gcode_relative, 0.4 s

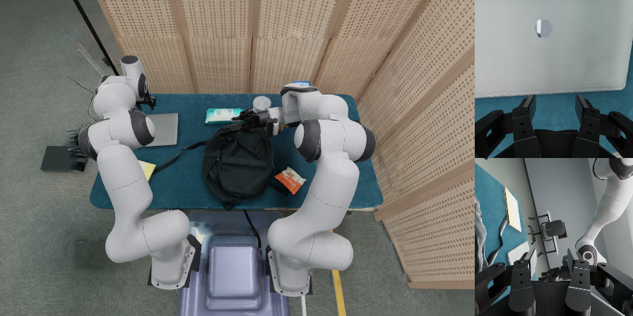R 527 11 215, -24 97 -1, 22 6 97, 40. L 699 503 90, 1 13 -99, -10 99 13, 50. Camera -128 -40 1134, 46 3 -89, 5 -100 -1

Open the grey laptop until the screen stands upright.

T1 G91 G1 X0.3 Y0.2 Z0.3 A0.1 B0.0 C-0.1 S40.2
T2 G91 G1 X17.2 Y4.2 Z-5.2 A-1.9 B-1.0 C0.4 S49.8
